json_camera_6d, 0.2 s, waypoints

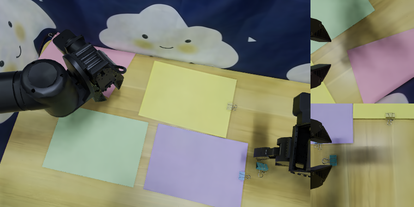R 319 154 683, 0 29 96, 97 22 -7, 47. L -137 -38 727, 0 29 96, 72 -66 20, 47. Camera 793, 0 -29 -96
{"right": {"position": [0.319, 0.154, 0.683], "rotation": [0.231, -0.931, 0.282, 0.973, 0.220, -0.071], "gripper": 0.047}, "left": {"position": [-0.137, -0.038, 0.727], "rotation": [-0.690, -0.693, 0.206, 0.723, -0.661, 0.200], "gripper": 0.047}}

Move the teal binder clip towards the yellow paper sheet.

{"right": {"position": [0.324, 0.164, 0.682], "rotation": [0.221, -0.933, 0.284, 0.975, 0.210, -0.068], "gripper": 0.047}, "left": {"position": [-0.137, -0.038, 0.727], "rotation": [-0.691, -0.693, 0.208, 0.723, -0.661, 0.199], "gripper": 0.047}}
